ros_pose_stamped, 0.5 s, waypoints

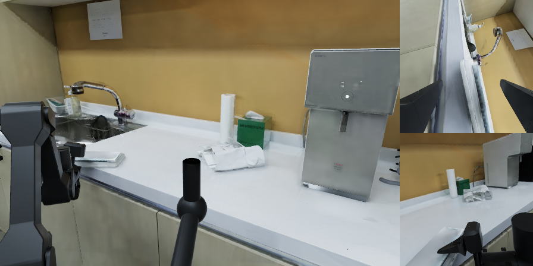R 340 380 12, 69 72 -9, 23 -9 97, 86. Camera -128 -426 381, 81 51 -29, 54 -84 0
pose: {position: {x: 0.3400, y: 0.3801, z: 0.0121}, orientation: {x: 0.354, y: 0.650, z: 0.649, w: 0.178}}
gripper: {position: 0.0855}

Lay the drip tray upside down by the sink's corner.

pose: {position: {x: 0.3250, y: 0.3600, z: 0.0134}, orientation: {x: 0.498, y: 0.588, z: 0.634, w: 0.069}}
gripper: {position: 0.0852}
